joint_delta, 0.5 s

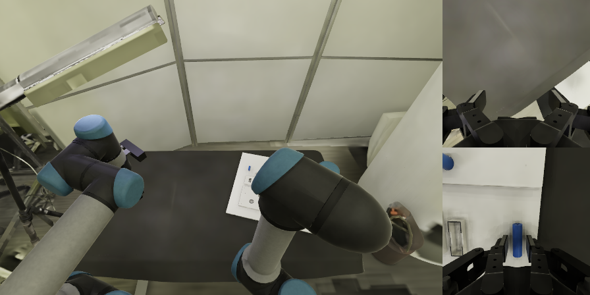R joints -226 -82 136 -144 -90 -30, 371 -437 33, 0 0 -100, -27 -96 0, 26. L joints -204 -117 115 -90 -90 17, 331 247 320, 2 -2 -100, -66 -75 0, 85. Camera -113 -48 970, 69 -2 -72, -5 -100 -2

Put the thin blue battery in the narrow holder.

R500505501494500500474
